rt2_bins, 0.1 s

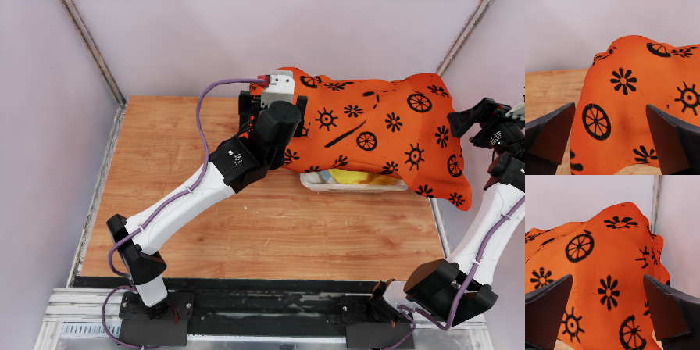R 378 -463 391, 97 5 -22, -1 -97 -24, 87. L 384 5 400, 98 -4 -20, -4 -100 -3, 87. Camera -111 28 985, 48 -1 -88, 1 -100 2

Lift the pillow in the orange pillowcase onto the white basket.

0 128 128 128 128 128 128 0 128 128 127 129 128 128 0
